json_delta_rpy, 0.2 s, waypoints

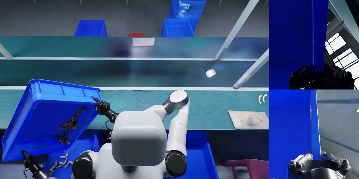R 344 235 440, 50 75 44, 32 -63 71, 17. L 102 702 186, 64 70 31, -33 62 -71, 16. Camera -95 -22 1165, 57 0 -82, 1 -100 0

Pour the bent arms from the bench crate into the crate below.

{"right": {"position": {"x": -13.4, "y": 3.0, "z": -2.0}, "rotation": {"roll": 0.5, "pitch": -2.0, "yaw": 0.9}, "grip": 0.00}, "left": {"position": {"x": -9.5, "y": 2.8, "z": -1.2}, "rotation": {"roll": 1.0, "pitch": -2.6, "yaw": 0.9}, "grip": 0.00}}
